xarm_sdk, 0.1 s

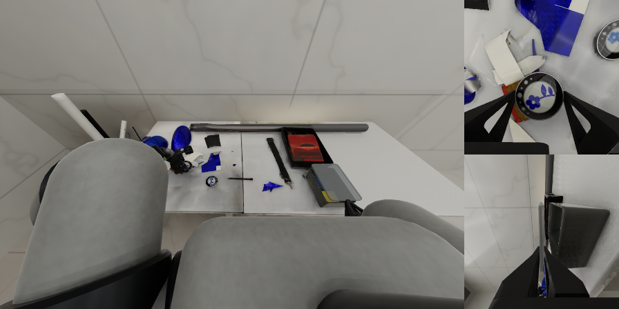R 302 -438 102, 100 0 0, 0 0 -100, 7. L 547 341 56, 27 -28 -92, -88 -47 -11, 83. Base. Camera 64 60 650, 69 0 -72, 0 -100 0
right.set_servo_cartesian([302.1, -437.5, 102.1, -90.1, 0.1, -90.3])
right.set_gripper_position(67)
left.set_servo_cartesian([547.2, 341.5, 55.6, -173.3, -22.0, -64.3])
left.set_gripper_position(785)
base.move(0.0, 0.0, 0.0)

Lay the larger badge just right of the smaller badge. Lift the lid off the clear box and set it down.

right.set_servo_cartesian([299.9, -440.5, 102.7, -90.0, 0.2, -90.6])
right.set_gripper_position(0)
left.set_servo_cartesian([545.8, 336.5, 59.9, -173.5, -22.6, -64.1])
left.set_gripper_position(688)
base.move(-0.1, -0.1, 0.0)
